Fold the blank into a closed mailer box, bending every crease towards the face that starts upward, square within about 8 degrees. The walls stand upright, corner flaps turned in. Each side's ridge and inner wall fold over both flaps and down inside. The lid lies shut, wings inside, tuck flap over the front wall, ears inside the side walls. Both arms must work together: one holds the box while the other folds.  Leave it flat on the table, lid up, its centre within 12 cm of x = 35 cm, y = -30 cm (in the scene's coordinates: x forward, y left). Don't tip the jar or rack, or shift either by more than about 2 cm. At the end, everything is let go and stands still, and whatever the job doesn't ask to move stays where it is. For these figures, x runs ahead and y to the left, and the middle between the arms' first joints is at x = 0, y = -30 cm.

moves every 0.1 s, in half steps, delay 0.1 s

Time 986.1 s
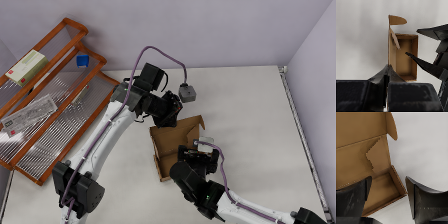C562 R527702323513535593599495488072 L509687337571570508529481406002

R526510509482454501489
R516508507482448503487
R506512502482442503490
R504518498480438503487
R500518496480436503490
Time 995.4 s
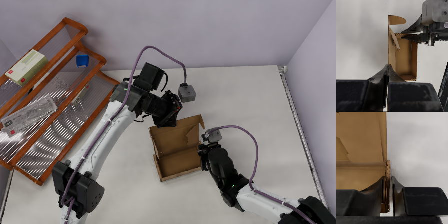C562 R533719327474552581595498532019 L509687337571570508529481406002

R498498502502500502512
hold
hold
hold
R498488502
R500478500500500500500
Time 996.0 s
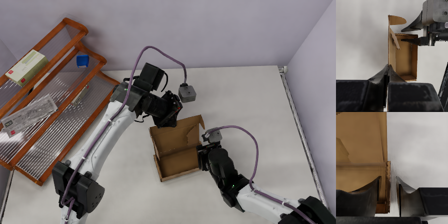C562 R533719327474552581595498532033 L509687337571570508529481406002

R500470500498500500500
R500464498
R500458500
R500456500
R500456498494502498500
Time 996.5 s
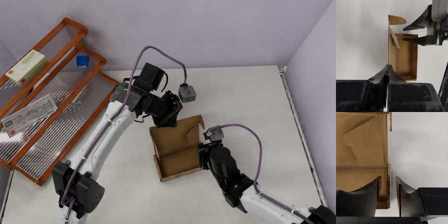C562 R533713327473551582595499532033 L509687337571570508529481406002

R502456496494502498500
R496468492498514498511
R491480486504528496511
R485488483508538496518
R485488485512548497512
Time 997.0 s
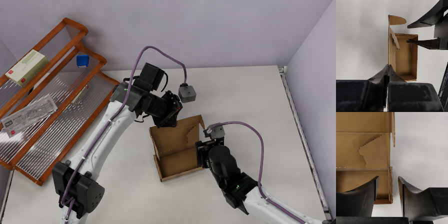C562 R531705326476549584596498528045 L509687337571570508529481406002

R496486496514552499518
R504490500514552499512
R510496500512548497508
R512496501512544497512
R508494498512542495511
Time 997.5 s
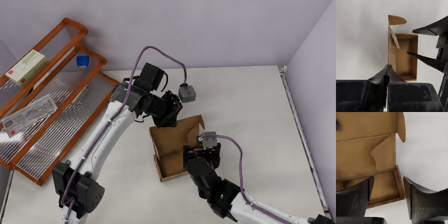C562 R526703323495541591600498507066 L509687337571570508529481406002

R506494496512540495507
R508496496508534494500
R512502497504524494500
R518506499500518492500
R514508499500512492500
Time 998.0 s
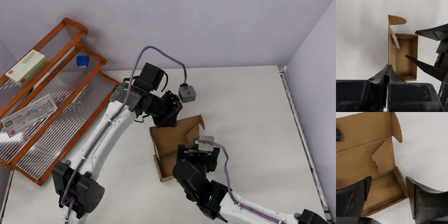C562 R525701323508535593600499492075 L509687337571570508529481406002

R510508498498510492500
R508508498498508492500
R506508498498506492500
R504506496498502494500
R502504498
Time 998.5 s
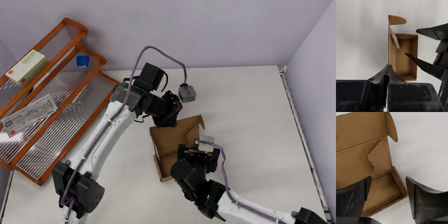C562 R527701323514535593599497486075 L509687337571570508529481406002

hold
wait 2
R495504512
R493508522
R491510530
R490510538
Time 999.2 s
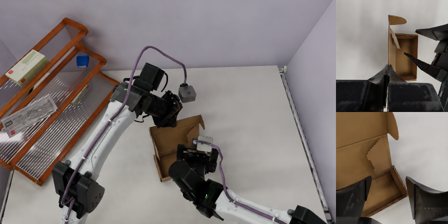C562 R526703324515535592599495486075 L509687337571570508529481406002

R490506542
R488506543
R494502534502496504500
R503498526502494504500
R511494519502494504500
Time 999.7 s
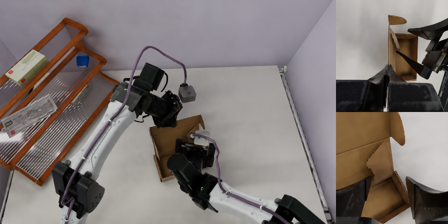C562 R526706329517535592599494484075 L509687337571570508529481406002

R517494517502494504500
R520494507500494504500
R520496497500494504500
R525494489500494502500
R527492485500494502500
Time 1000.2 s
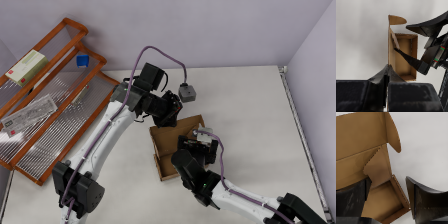C562 R528705331517535592599495484075 L509687337571570508529481406002

R527490489500490504500
R526490491500486506500
R528494493498482508500
R524496493498478508500
R520496497498474510500
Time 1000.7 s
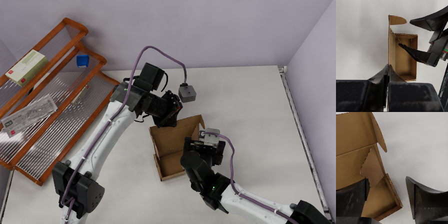C562 R533704330513536592599496487075 L509687337571570508529481406002

R514498499498470510500
R512498501499466512500
R510498498499464512500
R506496500499460514500
R502494502499458514500
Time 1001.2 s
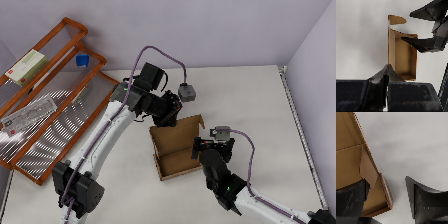C562 R538704330501539592600501498075 L509687337571570508529481406002

R496494500501464512500
R492496498501462512500
R494496498503462512500
R494494496504466510500
R494490496506474508500
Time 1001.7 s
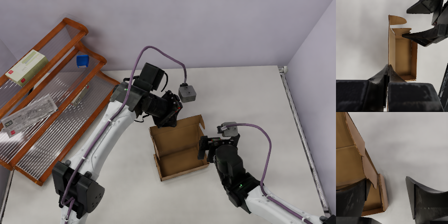C562 R540705332485542590599508513075 L509687337571570508529481406002

R486488491508478506500
R484488489508482504500
R492488490508486504500
R496490490508490504500
R498490494506492504500
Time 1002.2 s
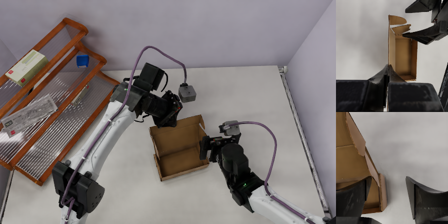C562 R539705332478542588598510520075 L509687337571570508529481406002

R496490500506494502500
R498492502
R500498500
hold
R504504500
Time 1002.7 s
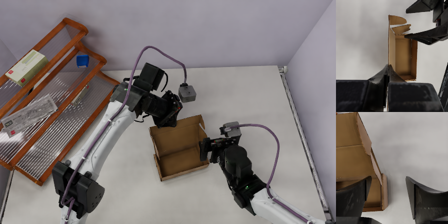C562 R539703331474538589597510524075 L509687337571570508529481406002

R502504500
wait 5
R494502500500496496494
R488500501500490494494
R482500503502486490489
R480500505503484488489
R476498509505482486489
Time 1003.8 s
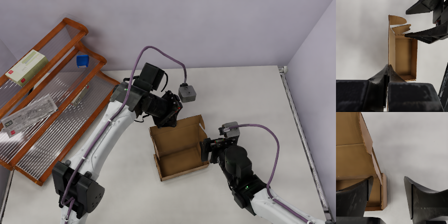C562 R538703331473538588596508526065 L509687337571570508529481406002

R471498511505480486489
R471494511505488488489
R471486511504494492489
R469480511506500496489
R471480513506506496489
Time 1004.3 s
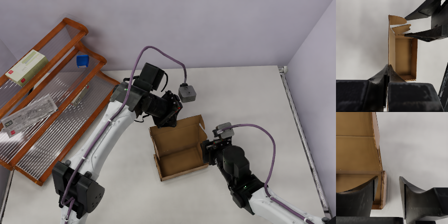C562 R536705330469540586594501534046 L509687337571570508529481406002

R479486513504512494489
R483486513504516494489
R487486513504518494489
R489488514504520496489
R491492512502522496489
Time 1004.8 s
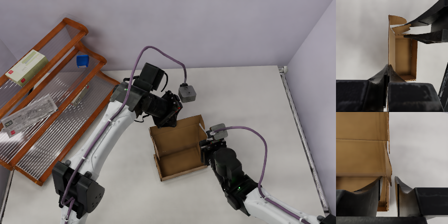C562 R533704330473539588595497530026 L509687337571570508529481406002

R492494510502522496489
R492490510500518498489
R493490512500514500491
R495492512500510500494
R494494510500508500500
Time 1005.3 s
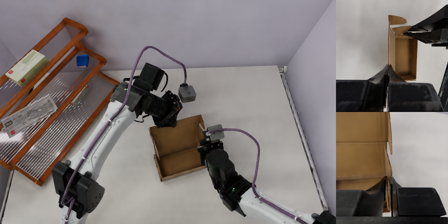C562 R532704330481538590597494523008 L509687337571570508529481406002

R492496508
R494496510
R494496508
R496496506
R498496504
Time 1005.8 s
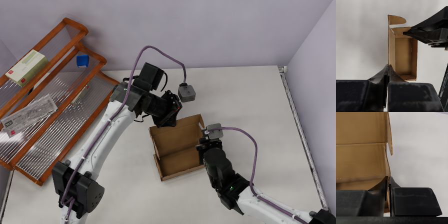C562 R532704331483538591598493521005 L508687338571570508529481406002

R498496502
R498496502
R500496502
R498496502
R498496502
R500496502
R500496502
R498496502
R500496502
R500496502
R500496502
hold
R500496502
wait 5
R498496500
R496496498500502500500
R494496496500504500500
R494496496502506498500
R492498494500508498500
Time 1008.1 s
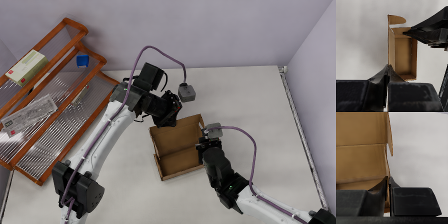C562 R531703332484538591598493520005 L508687338571570508529481406002

R496504490498510496500
R497512488496510496500
R501520486494510494500
R501528484492510492500
R503530484492510490500
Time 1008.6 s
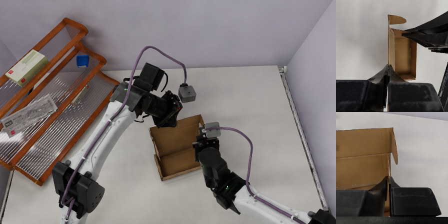C562 R529699332487534593599494515005 L509687337571570508529481406002

R505530484492508492500
R507530484490506492500
R509530484490504492500
R507530484490502492500
R507530484490502492500
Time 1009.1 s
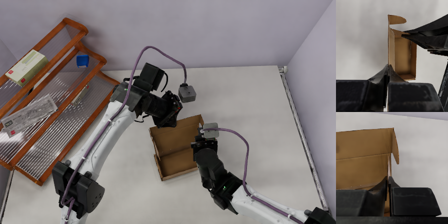C562 R529699332491534594599494512005 L509687337571570508529481406002

R507528484490500492500
R507524488492500494500
R506516492496500496500
R504510494
R502508496
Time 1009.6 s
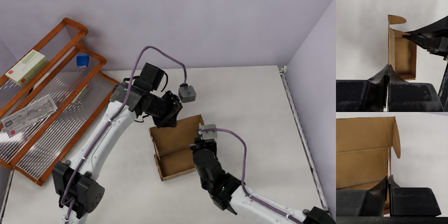C562 R529702331492537593599491512005 L508687337571570508529481406002

R502506496
R504506496
R504506496
R504506496
R502504498
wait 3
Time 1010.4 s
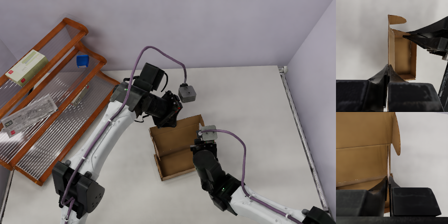C562 R529703330492538592599490512005 L508687337571570508529481406002

R500498502500496502500
R502498502500492504500
R502498502500488506500
R502494504500486506500
R500484506502484508500
R498478506502484508500
R496474506504482510500
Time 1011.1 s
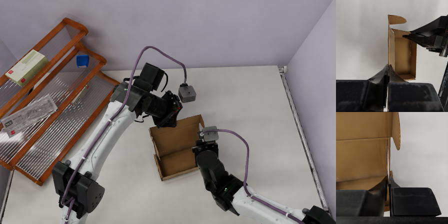C562 R530706329488541590598492517005 L508687337571570508529481406002

R496474506504482510500
R496478504504486508500
R494478504504488506500
R492476504506492504500
R494476504506494504500
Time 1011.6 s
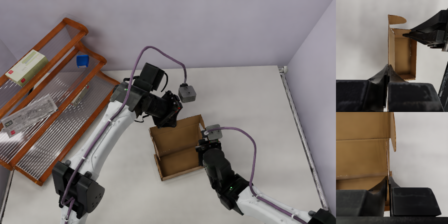C562 R531706330482541589597495522005 L509687337571570508529481406002

R496476504506494504500
R498478504506496504500
R498486504
R500496502
hold
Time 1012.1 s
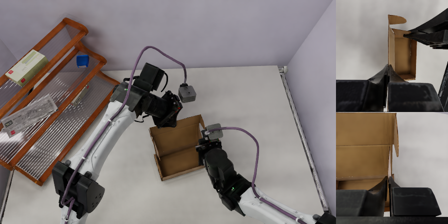C562 R530702330478538590597497525005 L509687337571570508529481406002

R502504500
R502504500
R502504500
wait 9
R504502500498498500500
R504502500
R504502500498496500500
R500502500498494500500
R500500498500492500500
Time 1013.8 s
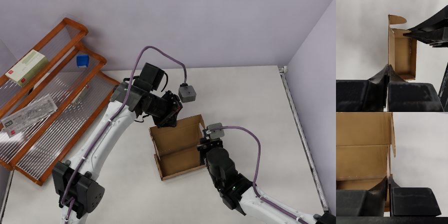C562 R531703330478538590597497525005 L509687337571570508529481406002

R498500498500494500500
R498498498
R496492500
R496490502
R496490502
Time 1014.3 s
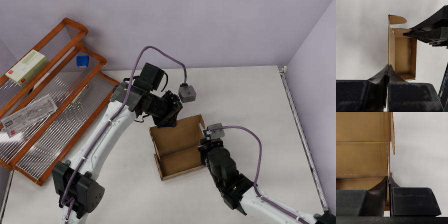C562 R531704330476540589596497527005 L509687337571570508529481406002

R496490502
R498490502
R498490502
R498490502
R498492502
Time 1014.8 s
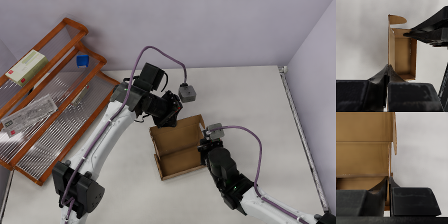C562 R531704330475540588596497528005 L509687337571570508529481406002

R500496502
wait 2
R500498502500500502507
R500498502500500502507
R500498500500500502505
R498498500
